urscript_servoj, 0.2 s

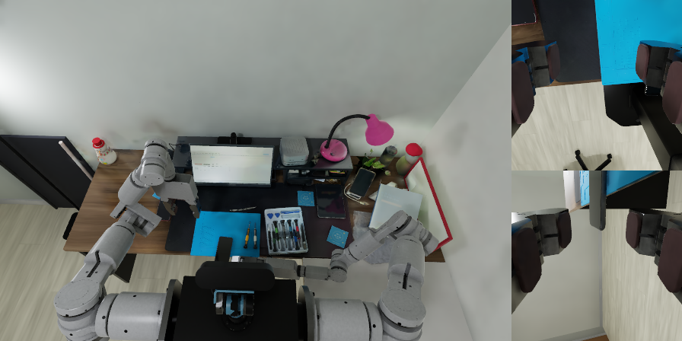R joints -31 62 121 92 -104 -51 63, 280 50 28, 16 95 -28, -6 -27 -96, 68. L joints -150 -89 129 -110 -66 142 -77, 440 270 207, 0 0 -100, -14 -99 0, 93. Camera -104 -39 1334, 57 1 -82, 3 -100 1
servoj([-0.5380, 1.0808, 2.1072, 1.6044, -1.8067, -0.8832, 1.0986]) # right
rq_move(82) # right
servoj([-2.6114, -1.5555, 2.2586, -1.9231, -1.1547, 2.4820, -1.3440]) # left
rq_move(23) # left

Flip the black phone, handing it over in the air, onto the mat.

servoj([-0.5573, 1.1026, 2.1230, 1.5851, -1.7872, -0.8757, 1.0904]) # right
rq_move(12) # left
